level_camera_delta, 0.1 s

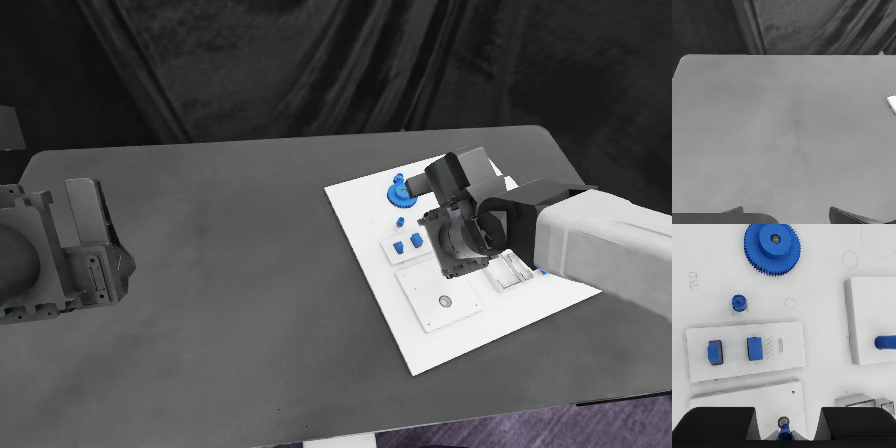R 211 481 231, 11 90 43, 93 -24 26, 10. L -233 304 135, -11 68 72, 99 1 15, 74. Camera 536, 3 84 54, 100 -4 0

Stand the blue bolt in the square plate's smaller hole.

R502505499499500499490 L500500500500500500500
